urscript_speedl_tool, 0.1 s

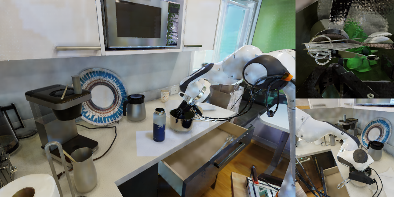R 184 515 899, -52 85 2, -6 -1 -100, 66. Camera 558, 0 36 93, 100 0 0

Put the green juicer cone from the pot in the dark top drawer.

speedl(in_tool([0.001, 0.006, 0.000, 0.00, 0.00, 0.00]), a=5)
rq_move(65)
